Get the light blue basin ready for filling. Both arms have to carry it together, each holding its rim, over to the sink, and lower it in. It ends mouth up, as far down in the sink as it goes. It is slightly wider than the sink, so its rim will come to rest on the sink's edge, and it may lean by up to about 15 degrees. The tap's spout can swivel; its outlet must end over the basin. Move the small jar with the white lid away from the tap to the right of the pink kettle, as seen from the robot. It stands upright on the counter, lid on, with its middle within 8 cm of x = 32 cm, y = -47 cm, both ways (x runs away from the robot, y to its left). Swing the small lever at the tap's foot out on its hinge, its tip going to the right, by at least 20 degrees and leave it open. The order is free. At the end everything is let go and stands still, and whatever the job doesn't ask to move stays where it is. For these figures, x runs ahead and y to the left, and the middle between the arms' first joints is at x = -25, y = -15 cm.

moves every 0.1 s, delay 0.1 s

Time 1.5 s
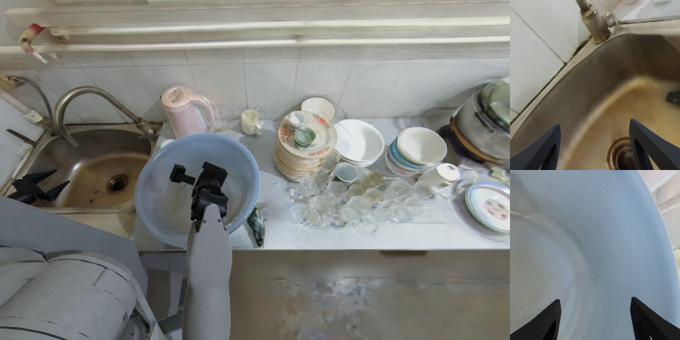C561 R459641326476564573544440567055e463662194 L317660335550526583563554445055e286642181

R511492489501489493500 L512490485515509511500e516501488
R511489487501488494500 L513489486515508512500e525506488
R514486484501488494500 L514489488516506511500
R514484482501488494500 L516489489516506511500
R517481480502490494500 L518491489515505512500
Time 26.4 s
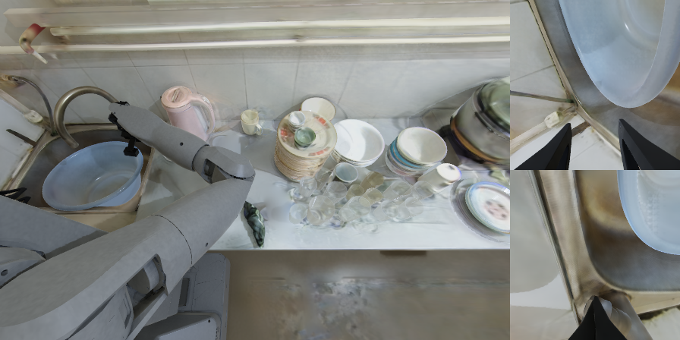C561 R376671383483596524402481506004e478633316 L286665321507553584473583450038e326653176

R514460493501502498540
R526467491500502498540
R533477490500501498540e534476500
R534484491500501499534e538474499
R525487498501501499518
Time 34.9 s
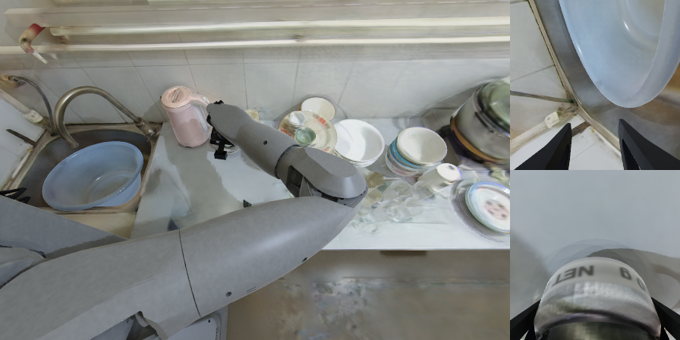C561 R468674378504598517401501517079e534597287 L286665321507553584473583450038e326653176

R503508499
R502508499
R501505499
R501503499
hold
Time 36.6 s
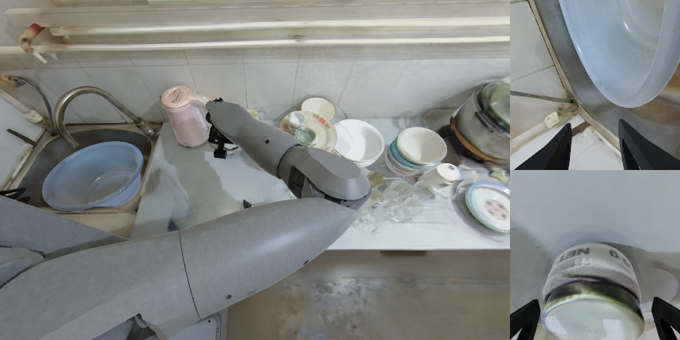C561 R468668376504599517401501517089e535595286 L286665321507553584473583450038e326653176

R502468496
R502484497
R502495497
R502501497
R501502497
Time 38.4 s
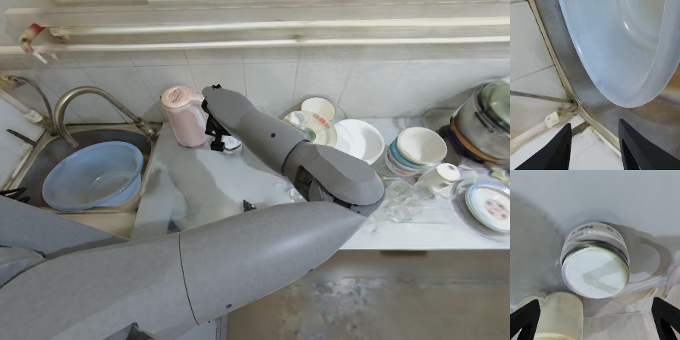C561 R468656375504598518401501517089e537590284 L286665321507553584473583450038e326653176

hold
hold
hold
hold
hold
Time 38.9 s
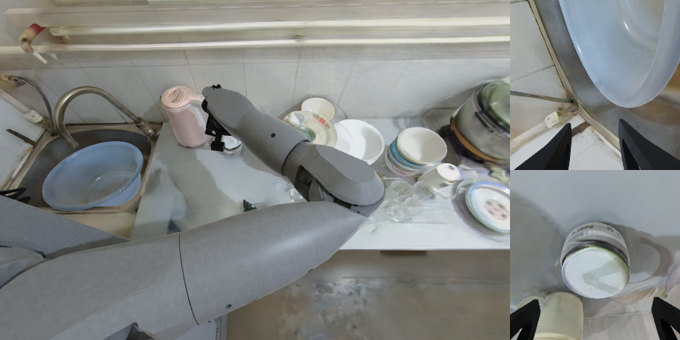C561 R468656375504598518401501517089e537590284 L286665321507553584473583450038e326653176

done
